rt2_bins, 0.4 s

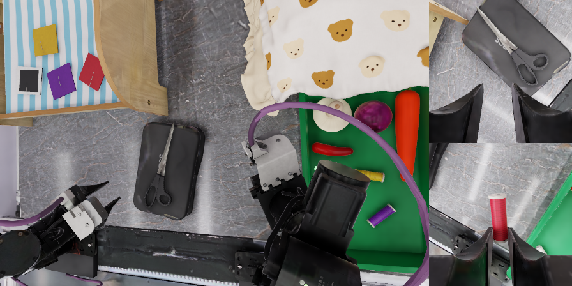R 205 -308 158, 32 41 -85, 43 -86 -26, 19. L 193 22 200, 49 -43 -75, -81 -54 -22, 35. Camera 301 -349 675, -1 29 -96, 1 -96 -29

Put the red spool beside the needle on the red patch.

0 134 171 139 151 143 153 238 132 126 136 130 110 93 147
